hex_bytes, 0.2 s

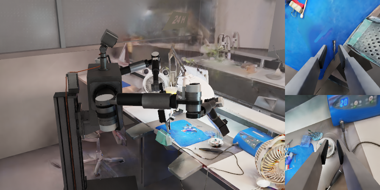R 470 755 1420, 46 79 40, 35 25 -90, 16. L 173 824 1606, 18 98 -7, -41 1 -91, 22. Base. Camera 861, 0 34 94, 100 0 0

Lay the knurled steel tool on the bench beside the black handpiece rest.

800800800800800800CD18008317FF7E7805810BCA8008007FC
